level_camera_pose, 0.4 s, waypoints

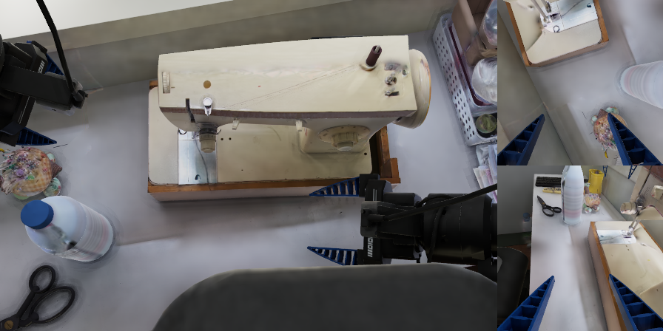R 100 735 115, -86 49 11, 6 -13 99, 72. L -282 703 270, 32 95 -1, -23 7 -97, 79. Camera 900, 0 97 26, 100 0 0
R525684279414549511506487599072 L430676318532595499477507403079

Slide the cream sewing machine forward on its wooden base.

R555693287419558510501485599073 L447665327529595493448509415065
